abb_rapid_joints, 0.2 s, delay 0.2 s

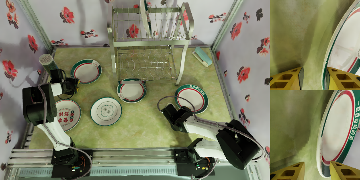R joints 37 70 19 -22 47 -24, 223 -288 33, 61 -45 -65, 54 -38 76, 30. L joints 12 106 53 -1 22 -65, 422 341 22, 60 -24 -76, 73 -23 65, 30. Camera -171 0 951, 51 -1 -86, -1 -100 1
T_ROB_R: MoveAbsJ [37.1,70.2,19.3,-21.7,47.2,-24.5], vmax, fine, tool0;
T_ROB_R: g_MoveTo 30.5;
T_ROB_L: MoveAbsJ [12.0,105.8,52.5,-1.4,21.7,-64.8], vmax, fine, tool0;
T_ROB_L: g_MoveTo 30.4;

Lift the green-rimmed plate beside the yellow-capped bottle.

T_ROB_R: MoveAbsJ [33.6,71.6,19.1,-14.8,43.7,-31.4], vmax, fine, tool0;
T_ROB_R: g_MoveTo 29.8;
T_ROB_L: MoveAbsJ [10.0,108.7,55.2,0.0,19.9,-65.7], vmax, fine, tool0;
T_ROB_L: g_MoveTo 17.7;
